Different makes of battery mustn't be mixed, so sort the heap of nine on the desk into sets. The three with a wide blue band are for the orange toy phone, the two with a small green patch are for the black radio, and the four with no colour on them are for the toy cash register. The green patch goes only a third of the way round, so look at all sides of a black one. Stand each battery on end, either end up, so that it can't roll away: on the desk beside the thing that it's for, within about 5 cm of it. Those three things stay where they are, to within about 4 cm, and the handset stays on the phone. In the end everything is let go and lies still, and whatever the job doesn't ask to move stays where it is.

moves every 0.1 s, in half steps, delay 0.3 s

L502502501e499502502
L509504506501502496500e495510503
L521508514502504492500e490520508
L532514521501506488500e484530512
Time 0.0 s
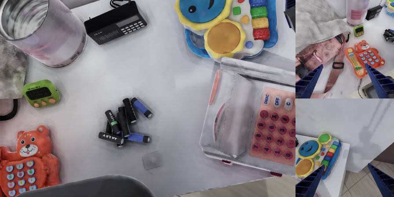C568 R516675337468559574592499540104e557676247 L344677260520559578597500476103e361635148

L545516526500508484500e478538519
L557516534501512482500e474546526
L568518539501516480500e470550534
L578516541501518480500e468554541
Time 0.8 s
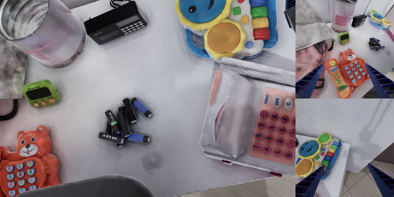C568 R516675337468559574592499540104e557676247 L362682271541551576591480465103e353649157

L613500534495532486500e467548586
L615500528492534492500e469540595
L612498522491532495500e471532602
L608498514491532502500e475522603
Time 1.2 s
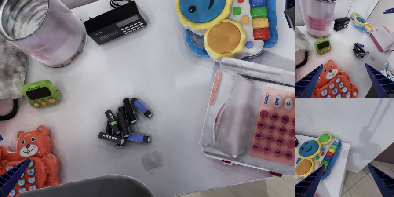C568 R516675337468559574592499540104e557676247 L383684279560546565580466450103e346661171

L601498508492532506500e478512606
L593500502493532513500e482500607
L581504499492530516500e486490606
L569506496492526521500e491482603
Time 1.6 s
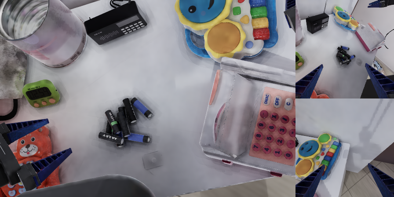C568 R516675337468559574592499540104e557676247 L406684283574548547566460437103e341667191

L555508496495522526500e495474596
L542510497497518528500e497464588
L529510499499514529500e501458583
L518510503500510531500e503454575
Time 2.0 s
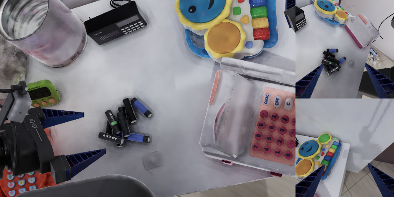C568 R516675337468559574592499540104e557676247 L421685283575559529558463428103e339665212

L509510506502508532500e505450568
L500508508504504530500e507450558
L493506513505500528500e508450548
L488502515507500527500e508450541
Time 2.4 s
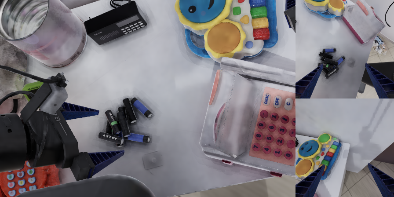C568 R516675337468559574592499540104e557676247 L427687283564574522558473423103e339657229

L483500516508498525500e507454535
L481498516506496522500e507458529
L484498514506496518500e506464522
L484498512507498514500e506470516
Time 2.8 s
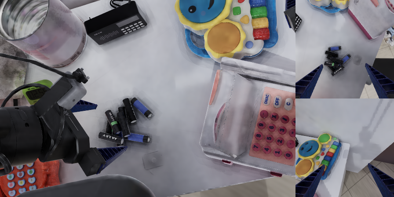C568 R516675337468559574592499540104e557676247 L426688286549584525562487422103e341648239

L487498511505498512500e504478509
L490498508502498507500e502486507
L493498504e501494502
L494500500
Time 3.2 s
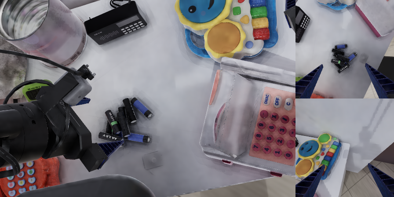C568 R516675337468559574592499540104e557676247 L424687288539587529564497423103e342642243

L496500501
L496500501
L496500501
L496500501
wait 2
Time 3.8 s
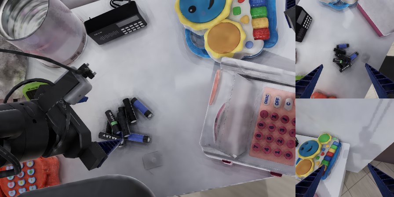C568 R516675337468559574592499540104e557676247 L423687289537588530564499423103e342640244

hold
L498506499494486500460
L495510497487470501460
L499512496485468500460
L503512495486470498460
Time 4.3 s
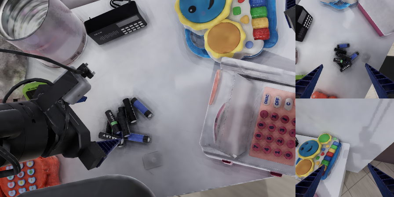C568 R516675337468559574592499540104e557676247 L422687289536588530566499425097e342640244

L503510497486468498471
L503510497486468498486
L503510497486470498500
L503512497486468498500
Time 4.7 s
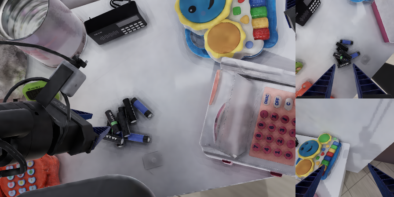C568 R516675337468559574592499540104e557676247 L420690288527592529585491448032e344640247

L503512497486468498500
L503512497486468498500e509484513
L503510497486468498500e508478510
L499508498486468498500
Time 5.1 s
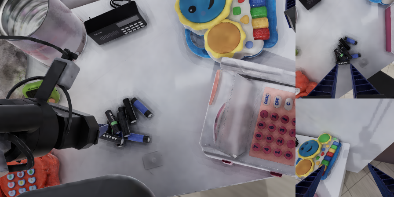C568 R516675337468559574592499540104e557676247 L419692288522594526594487468030e347640250

L498508499486468498500
L501510498488468499500
L505508497492482498500
L505506497492484500500e505484505
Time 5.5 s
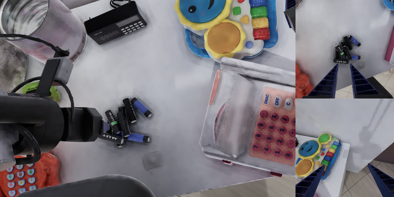C568 R516675337468559574592499540104e557676247 L419693287518596521598483494030e348638252

L505506497490476499500e506480508
L502504501492480498500
L498506499492480498500
L498506499490472499500
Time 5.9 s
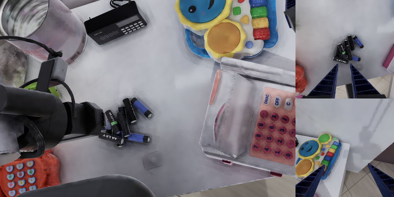C568 R516675337468559574592499540104e557676247 L419695287515597517598483512030e349637253

L501506498490478499500
L505506497490480499500e507486506
L505508495488472499500e506484508
L504504501494482498500
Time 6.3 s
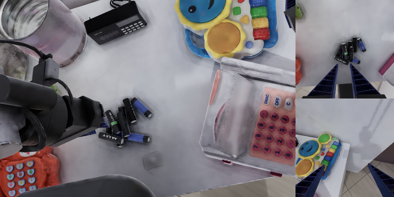C568 R516675337468559574592499540104e557676247 L418696287513598513594484531030e350636254

L502502501492480498500
L500504500488470499500
L500506500486466498500
L505506497486468498500
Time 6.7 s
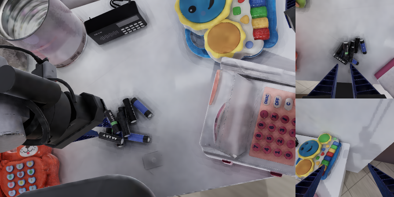C568 R516675337468559574592499540104e557676247 L419697286512599509587485546030e351634255

L505506495486468498500e507490506
L507506496488468499500e505488505
L504502501488466499500
L500502500488466499500
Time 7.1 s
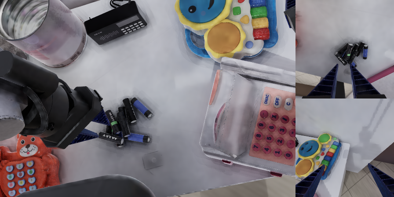C568 R516675337468559574592499540104e557676247 L418698286512599502573490568030e351634255

L502502501488466499500
L502502499486466498500
L502502501492480498500
hold
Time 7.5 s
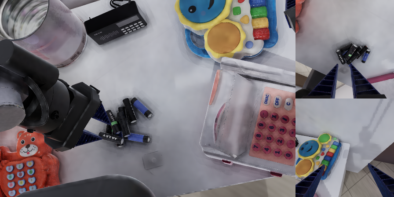C568 R516675337468559574592499540104e557676247 L418698286513599496551497586030e352633256

L504502499
hold
hold
L499512496496494491500
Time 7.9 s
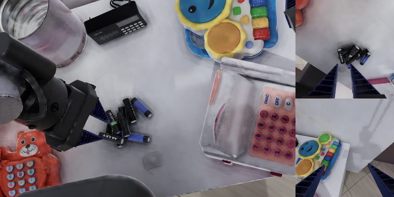C568 R516675337468559574592499540104e557676247 L418698286514599493543500590030e351633255

L493522494490486483500
L489516495493488488500
L492516500495490488500
L492520498496488484500
L488526497495486486500
L492522498498492493500
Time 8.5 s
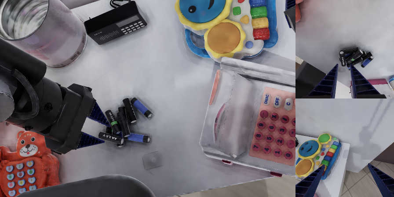C568 R516675337468559574592499540104e557676247 L418702285524596490537500593030e348636251

L498518499
L498514501
L498512499
L500508500500500500470
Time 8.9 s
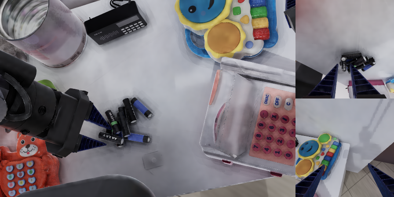C568 R516675337468559574592499540104e557676247 L416706284531595490531500595030e345639248

L500504500500500500470
L502502501501502498483
L502502501501502498487
L500502500498500499487
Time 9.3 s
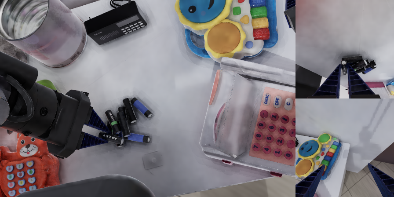C568 R516675337468559574592499540104e557676247 L416708284531595490531500595015e345639247

L500502500500498500487
L500492500
L501482498
L499476504511512497490
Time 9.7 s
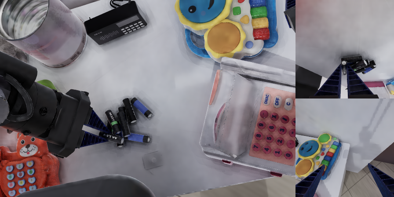C568 R516675337468559574592499540104e557676247 L416708285531594490531500595013e344639247

L499474510522522494490
L503478513527526493490
L505482512527526493490
L505482514527526493490
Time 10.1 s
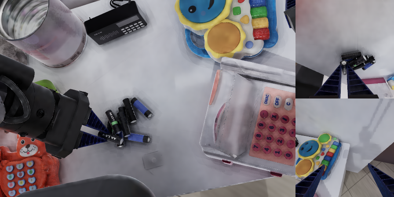C568 R516675337468559574592499540104e557676247 L417705284532594493537495593013e344638246

L504482516526526495490
L504482516528524495490
L506482516528524495490
L504484516528526495490
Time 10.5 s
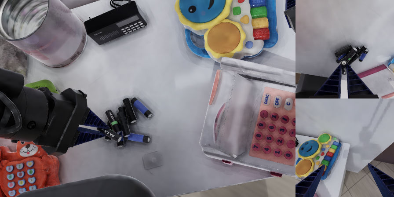C568 R516675337468559574592499540104e557676247 L418702287537593504554475581013e341637242

L506484516528526497490
L504486516528524497490
L507486514528526497490
L505488514529524499490
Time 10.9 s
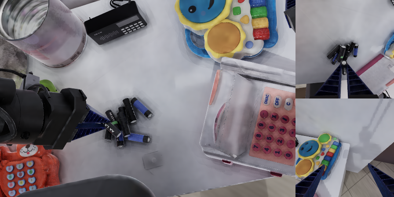C568 R516675337468559574592499540104e557676247 L420699290542590514567459562013e339636239

L507486514529524499490
L502490509516514500490
L497496505
L497498503
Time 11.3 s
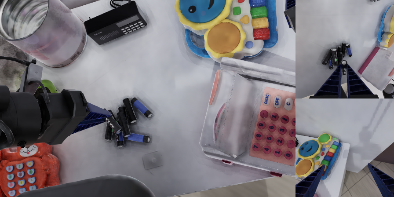C568 R516675337468559574592499540104e557676247 L422696293548584525576446535013e337636236

L497498503
L498498501
L498498501
L498498501
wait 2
L512500503509508498490
L524502504518516496490
L527502501518516496490
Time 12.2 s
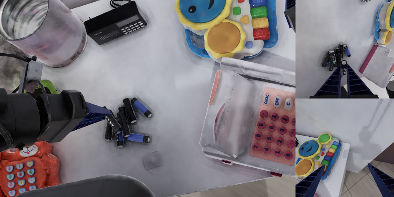C568 R516675337468559574592499540104e557676247 L421695293548584526577446533013e337636235

L529502499515516498490
L535502501518520496490
L533502499516518496490
L532504498515518498490
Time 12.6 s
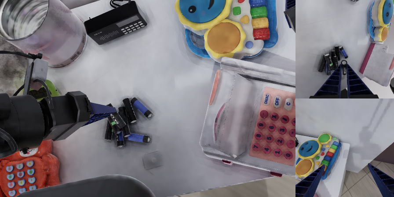C568 R516675337468559574592499540104e557676247 L425695295551580531579442520013e337637234

L535502499519520497490
L532504498516516496490
L530504496515518498490
L533504499519522497490
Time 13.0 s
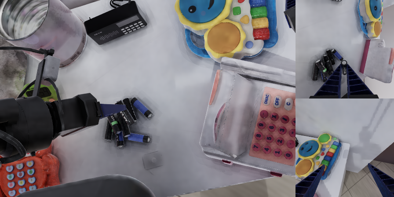C568 R516675337468559574592499540104e557676247 L430695296556575535579439502013e337640234

L530504498516516496490
L528504497515516498490
L533502499519520497490
L530504498515516498490
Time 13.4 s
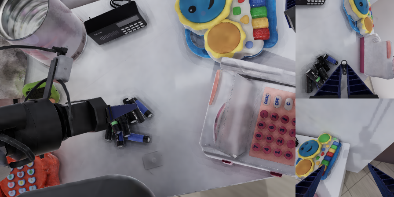C568 R516675337468559574592499540104e557676247 L435695297562569537578439484013e337643235

L528506497515516498490
L533504499521520497490
L527504499515514498490
L527504499515516498490
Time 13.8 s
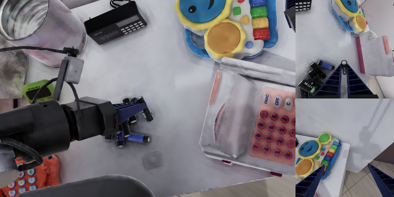C568 R516675337468559574592499540104e557676247 L440696297567563538574443465013e338646235

L533504500521520497490
L527506499515514498490
L527506499515514498490
L533504500519520497490
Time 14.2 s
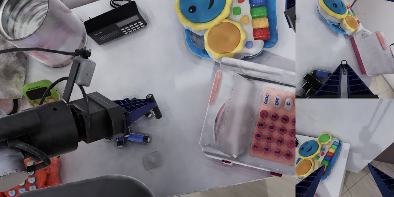C568 R516675337468559574592499540104e557676247 L445696298572558539569448450013e339649236

L527506499515516498490
L527504501515514498490
L533504500521518499490
L529504499515514498490
